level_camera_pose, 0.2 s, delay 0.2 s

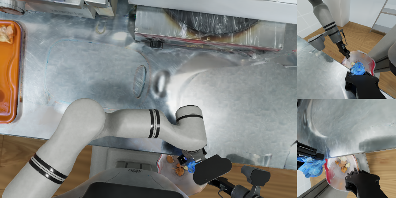R 247 870 -302, -47 87 15, 83 49 -26, 4. L 172 771 -219, 21 86 -47, -91 0 -41, 37. Camera 808, 4 100 -2, 100 -4 0
R562717175453587515583549474004 L543693195521586453409500459037

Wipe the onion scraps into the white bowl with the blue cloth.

R562717175453587515583549474000 L541686200519588457409500458000
